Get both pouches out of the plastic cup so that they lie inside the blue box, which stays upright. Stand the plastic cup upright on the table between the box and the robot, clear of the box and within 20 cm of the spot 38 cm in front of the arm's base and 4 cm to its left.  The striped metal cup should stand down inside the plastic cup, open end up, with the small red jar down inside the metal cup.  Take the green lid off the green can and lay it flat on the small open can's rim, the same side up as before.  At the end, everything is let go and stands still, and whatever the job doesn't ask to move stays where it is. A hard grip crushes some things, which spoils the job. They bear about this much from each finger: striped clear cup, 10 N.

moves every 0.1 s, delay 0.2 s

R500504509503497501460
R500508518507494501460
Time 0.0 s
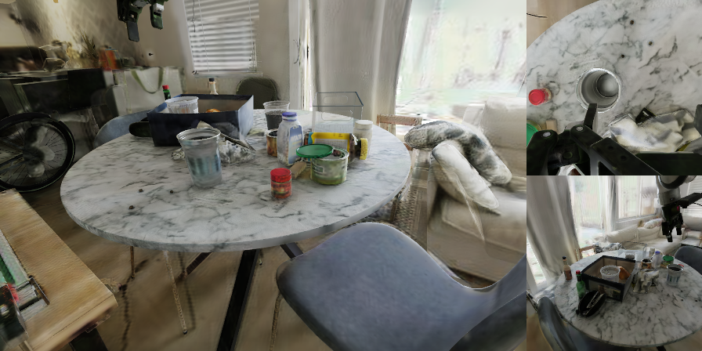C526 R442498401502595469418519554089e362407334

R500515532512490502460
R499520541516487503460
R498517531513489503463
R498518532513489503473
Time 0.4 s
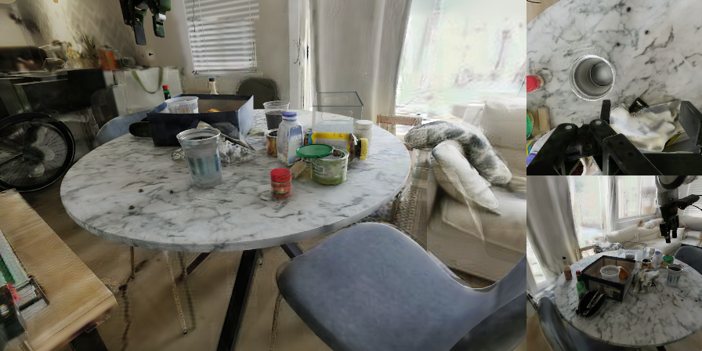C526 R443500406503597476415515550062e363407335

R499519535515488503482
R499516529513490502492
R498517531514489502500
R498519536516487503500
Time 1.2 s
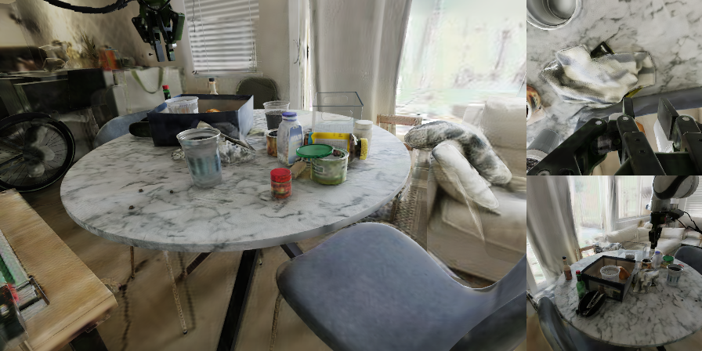C526 R442510427501600503405500532030e367407339

R500517532513489502500
R500518536515488502500
R500515529513490501500
R501517532514489501500
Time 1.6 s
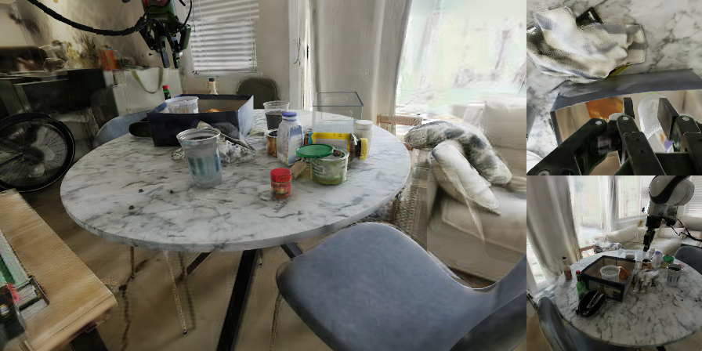C526 R442514436497599516402494521030e369408342

R502518536515487501500
R502514530512489501500
R504515533513489501500
R505515539515488501500
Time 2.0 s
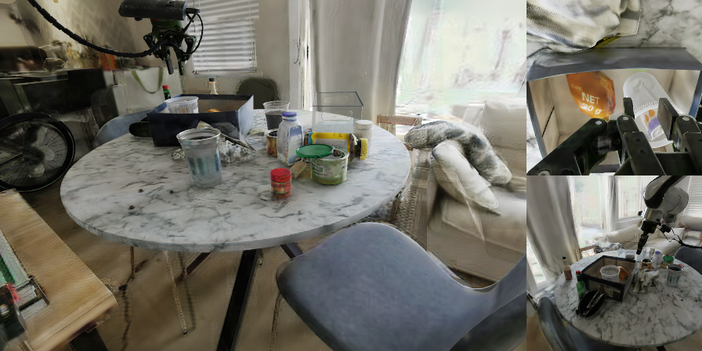C526 R441519446492595529401489509030e373409347

R506511534513490500500
R507514537513489500500
R506516542515488500500
R506512537513490500500
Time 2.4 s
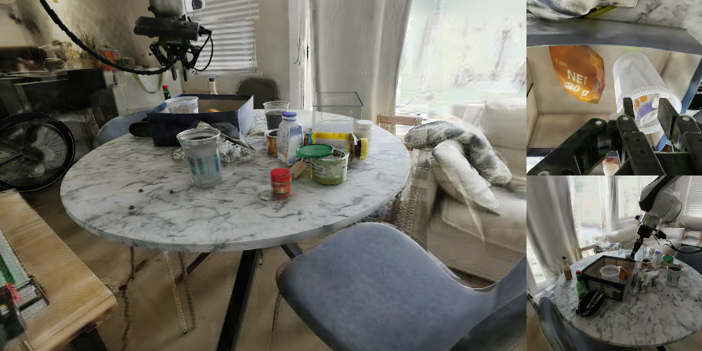C526 R441524455486591539401486497030e377411353

R506515539514489500500
R507515541515488500500
R507512535513490500500
R507512533512491501500
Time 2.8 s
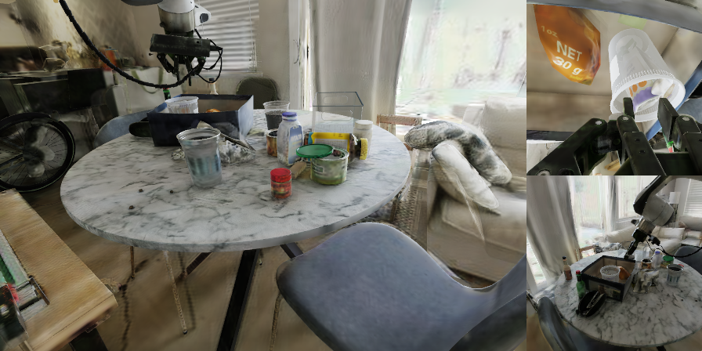C526 R440528465480585549402486484030e381415360

R506509530511491502500
R504507528511491502500
R504505525510492502500
R503503521508493502500
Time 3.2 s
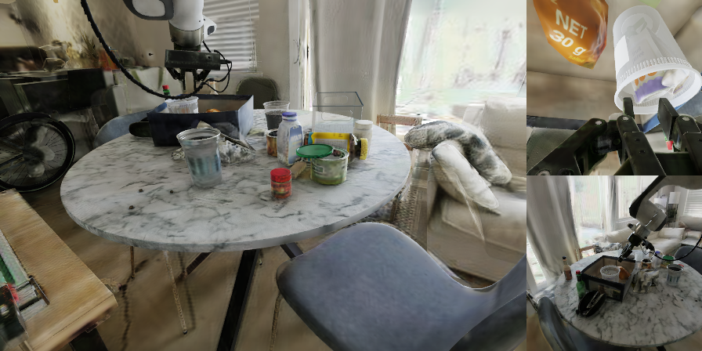C526 R441532473475579556404487475030e386419366

R503502518507494501500
R502500516507495501500
R502500515507495501500
R501500513507495502500
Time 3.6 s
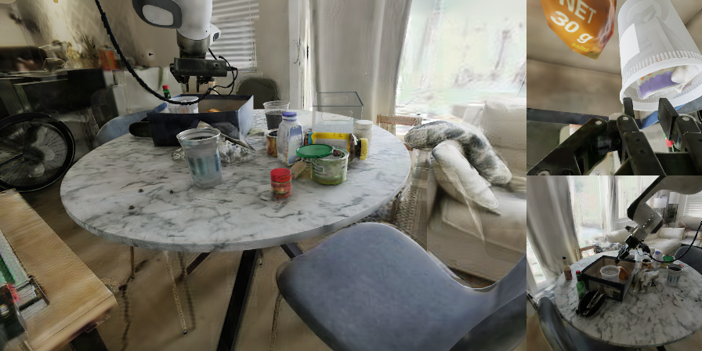C526 R441535478471576559406488469030e390422369

R502500513507496502500
R502500512506496502500
R502499509505497501500
R502498507504498501500
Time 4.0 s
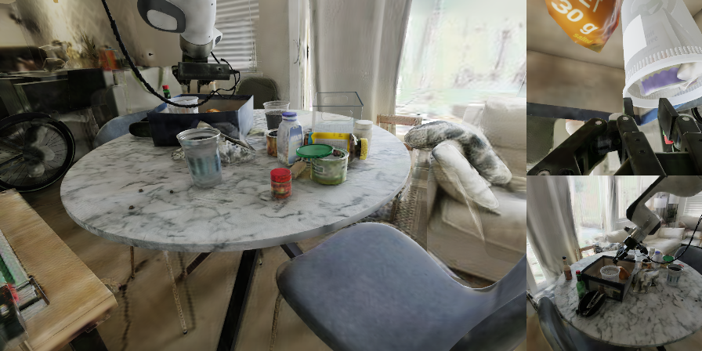C526 R441536481469573561407489465030e392424371

R501496505503498501500
R501496504503498501500
R501496504503499501500
R501496503503499501500
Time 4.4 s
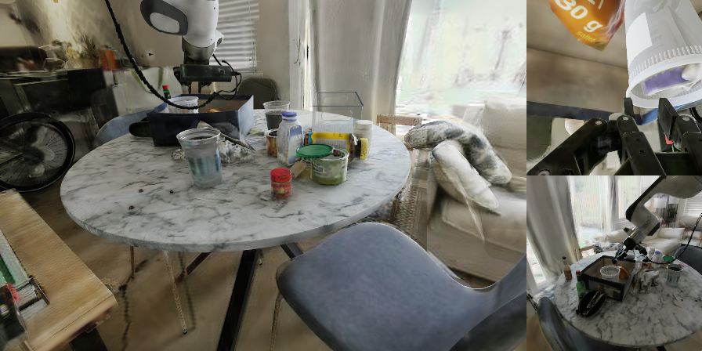C526 R441536482468572561407489464030e393425371

R501497502
R500498501
hold
hold
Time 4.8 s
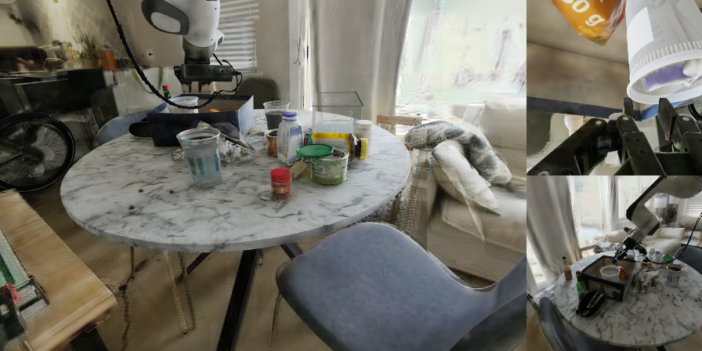C526 R442535483467571563408490463030e393425371

hold
hold
hold
hold
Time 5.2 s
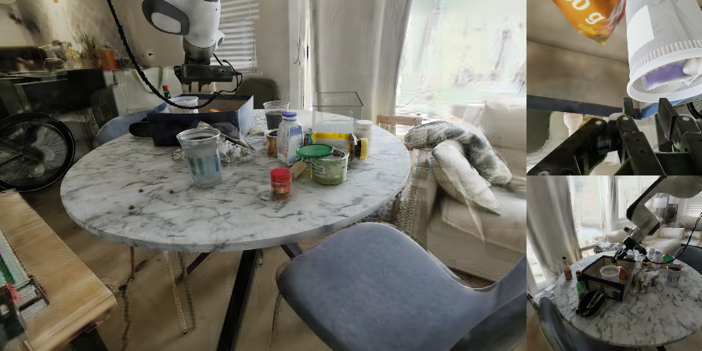C526 R442535483466570563408489463030e394425371

hold
R501507504
R502513508
R501519512
R501523514
R501524515
R501523515
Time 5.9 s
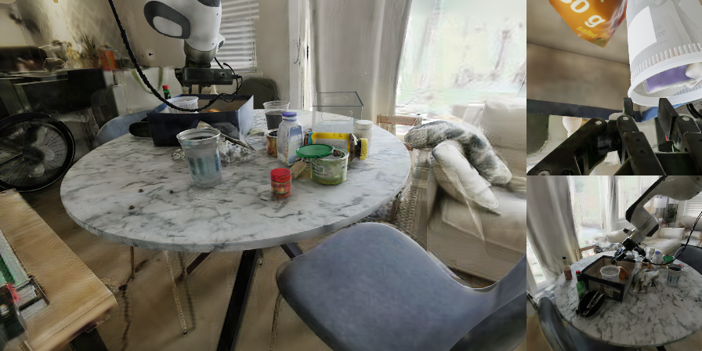C526 R441538484465569563408489462030e395427373

R501521514
R501519514
R502513510499501497500
R503508507499501497500
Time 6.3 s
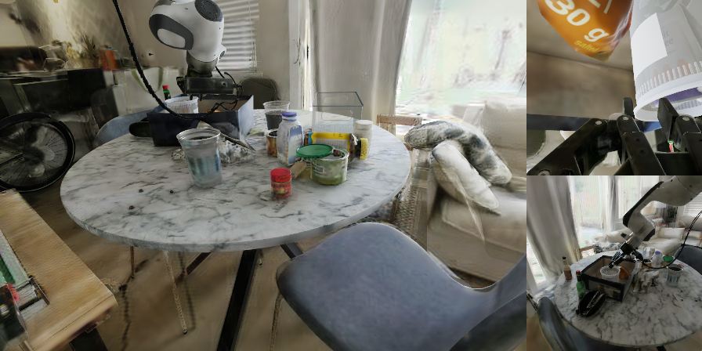C526 R440544488464569563409487462030e397431376

R504504505499501497500
R504503504499501497500
R503503503499501497500
R503503502499501497500
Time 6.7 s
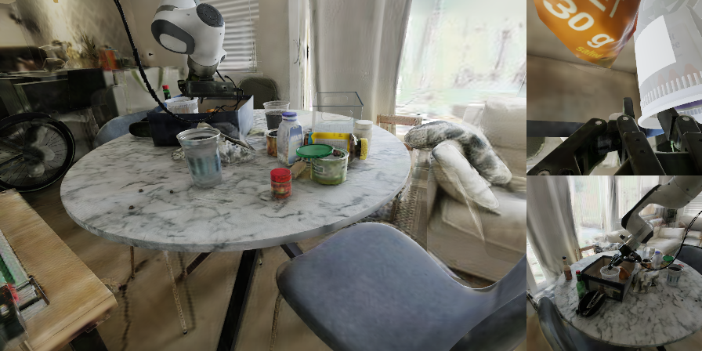C526 R440546489464569563409487461030e398433377

R502503502499501497470
R501502501499501498470
R500501500499501499473
R500500499499501500482
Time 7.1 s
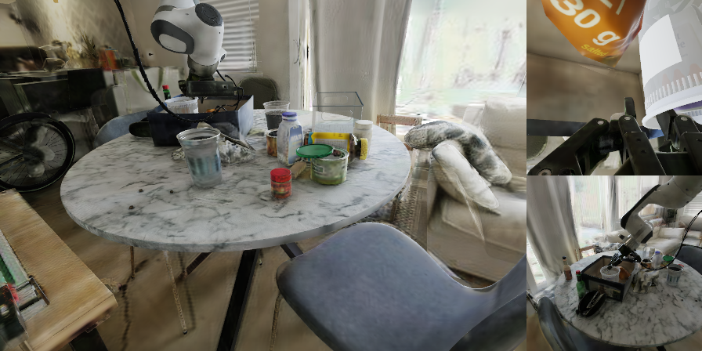C526 R440546490466570563408489462022e398433378

R501491500499500499492
R501482501499500499494
R499475514497497492494
R496470526496494486494
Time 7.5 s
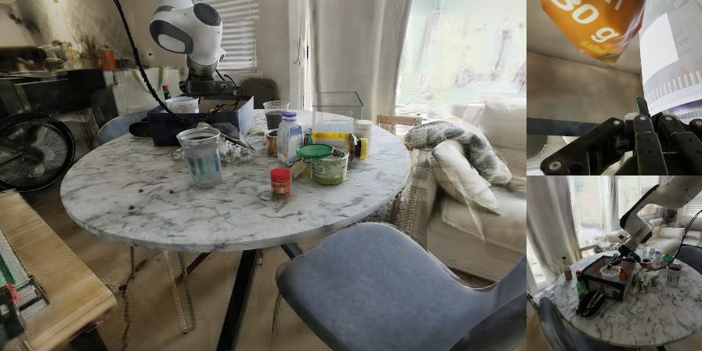C526 R440546491467570563408490462006e397433378

R494472523496495488494
R493473525495494485494
R496476523494493482494
R501478522493493478494
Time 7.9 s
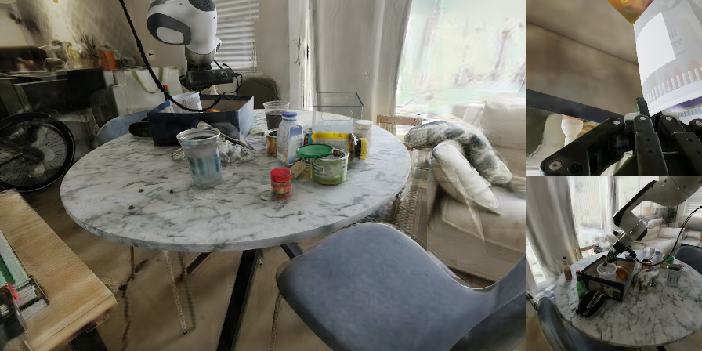C526 R440541498472575560410501457006e394432381

R502478523493492477494
R502480521493492476494
R504482518494492476494
R506486514494493476494
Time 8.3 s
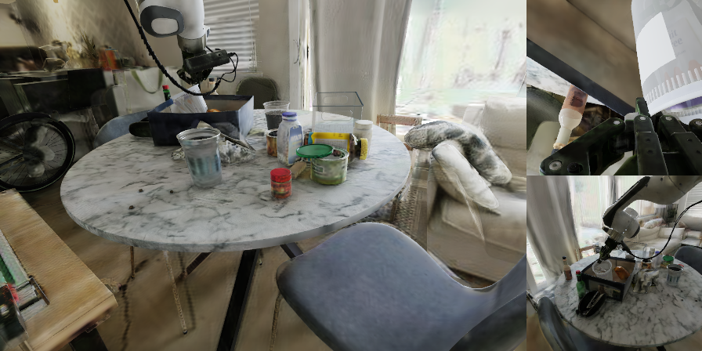C526 R439537506485583554416518449006e388432384

R507489511494493475494
R508493508493493475494
R507496506493493475494
R507499502494494475494
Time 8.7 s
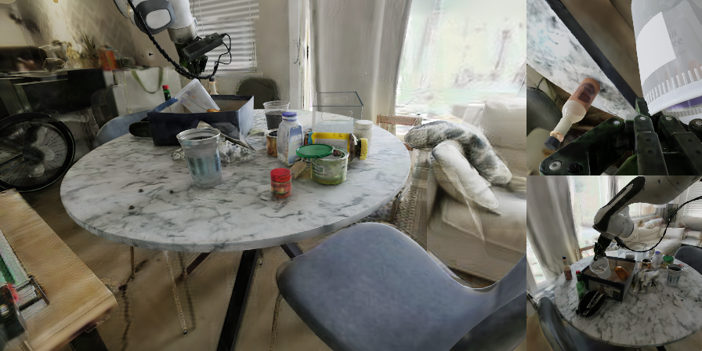C526 R439533511503587549428536440006e382433387

R507501499494494474494
R507504495494494474494
R506507493494494474494
R506509491495495474495
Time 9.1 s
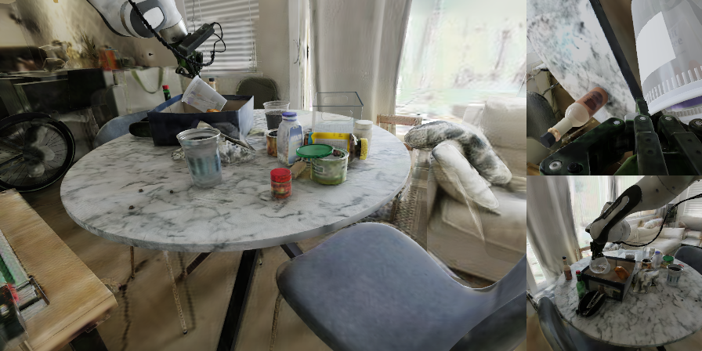C526 R440533514522587545446549432005e374434391

R507511490495495474495
R507514489495495474495
R508515489496495473495
R508516490496495473495
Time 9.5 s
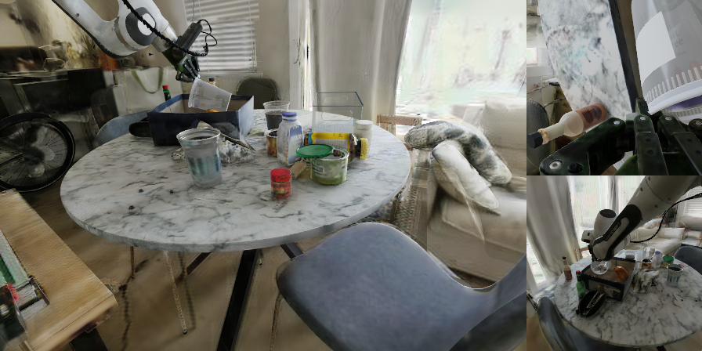C526 R440535513542580543466558426005e364438395

R509517490496496473495
R508517491497497474495
R509515492498497475495
R508513492499498476495
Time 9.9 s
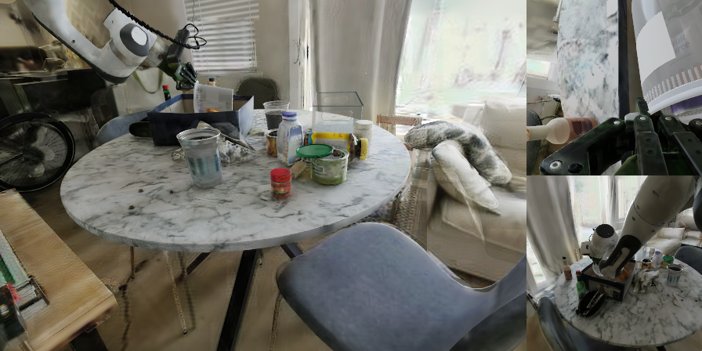C526 R441540512559569543486561422005e349447401

R508511492500500477495
R508505492501501479495
R508499492503502480495
R508493492503502481495
